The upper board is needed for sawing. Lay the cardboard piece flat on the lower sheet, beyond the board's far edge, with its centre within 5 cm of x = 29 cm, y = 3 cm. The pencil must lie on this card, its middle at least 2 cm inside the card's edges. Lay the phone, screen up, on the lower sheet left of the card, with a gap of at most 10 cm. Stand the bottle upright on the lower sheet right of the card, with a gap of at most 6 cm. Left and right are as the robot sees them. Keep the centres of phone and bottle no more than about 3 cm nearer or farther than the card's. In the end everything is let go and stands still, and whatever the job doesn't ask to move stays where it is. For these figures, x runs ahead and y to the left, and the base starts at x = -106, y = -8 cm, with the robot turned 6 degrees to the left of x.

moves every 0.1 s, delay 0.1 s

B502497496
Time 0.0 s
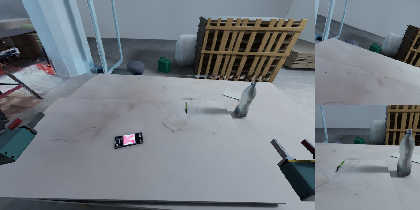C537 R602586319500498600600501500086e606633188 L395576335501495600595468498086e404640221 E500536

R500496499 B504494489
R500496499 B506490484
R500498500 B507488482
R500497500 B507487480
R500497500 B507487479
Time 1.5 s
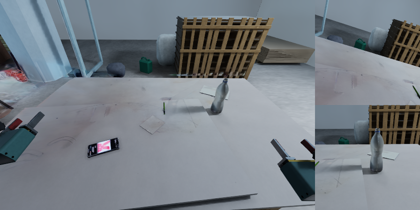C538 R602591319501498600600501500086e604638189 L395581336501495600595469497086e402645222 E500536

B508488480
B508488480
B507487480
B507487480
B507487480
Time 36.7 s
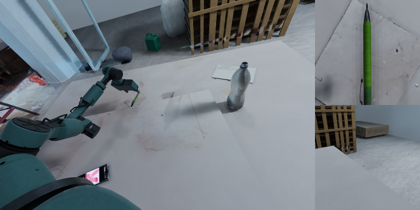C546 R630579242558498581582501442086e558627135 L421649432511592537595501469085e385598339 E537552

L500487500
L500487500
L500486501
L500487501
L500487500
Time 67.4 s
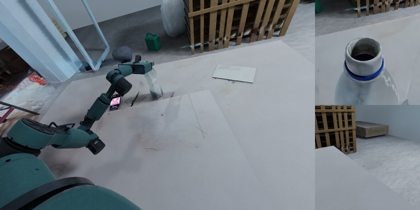C546 R630579242558498581581501442086e558627135 L461598428535541584592500462086e390612329 E537552

L498496495
hold
hold
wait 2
L489446509509498494500e496488511
L464343512526495482500e487465530
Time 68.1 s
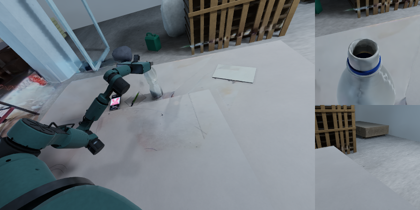C546 R630579242558498581581501442086e558627135 L459593427535539585593500462086e389610330 E537552

L471375506522497486500e490472523
L475405494517498490500e492478515
L486450495508499494500e495487509
L494477498504499498500
L501503500
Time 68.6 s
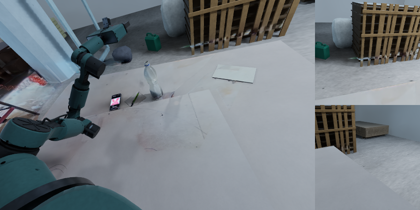C546 R630579242558498581581501442086e558627135 L446542428535505594594492465086e384599338 E537552

hold
hold
hold
hold
hold
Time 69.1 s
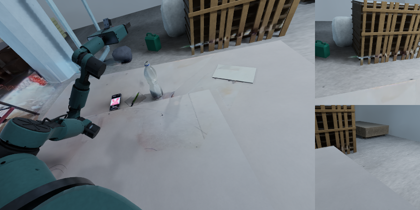C546 R630579242558498581581501442086e558627135 L447543428535505594594492466086e384599338 E537552

hold
hold
hold
hold
hold
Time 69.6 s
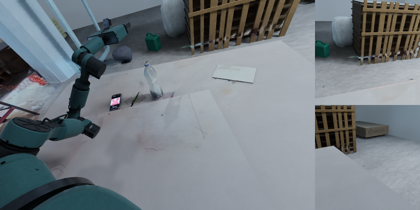C546 R630579242558498581581501442086e558627135 L447543428535505594594492466086e384599338 E537552

hold
hold
hold
hold
hold
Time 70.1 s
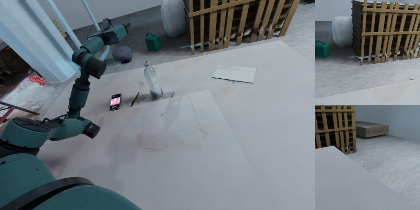C546 R630579242558498581581501442086e558627135 L447543428535505594594492466086e384599338 E537552

done
